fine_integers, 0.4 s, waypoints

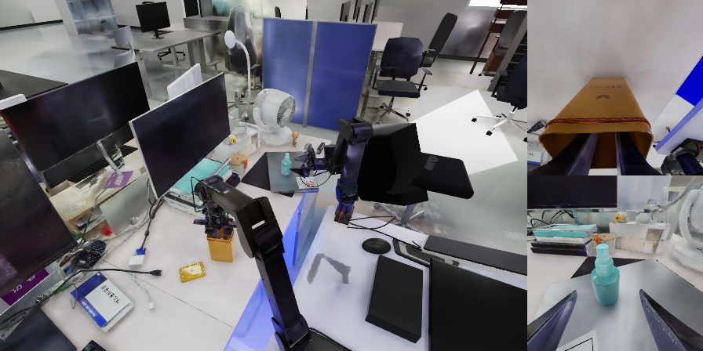R 282 -428 81, 97 15 -21, 15 -99 0, 87. L 344 119 92, -2 -1 -100, -95 -31 2, 19. Camera -49 594 825, 35 -71 -61, -90 -44 0
28208,-42823,8125,-23665,-1796,-19042,8732,34415,11895,9205,25249,-18334,-104,1933

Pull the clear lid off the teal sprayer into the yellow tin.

25601,-42809,9678,-23501,-1991,-18829,8779,34672,11612,7842,25265,-18346,105,3208
